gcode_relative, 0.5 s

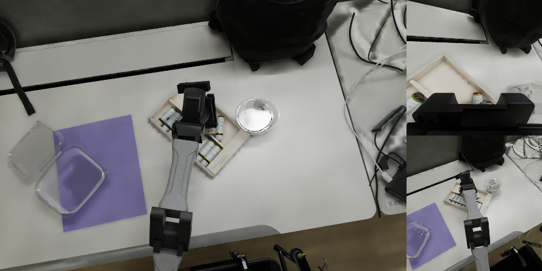R 606 -249 26, 55 -39 -74, -23 -92 31, 32. Camera 251 -164 1089, 27 -5 -96, -18 -98 0

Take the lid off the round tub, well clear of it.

G91 G1 X6.1 Y3.2 Z33.7 A-0.9 B-2.3 C-0.2 S32.3
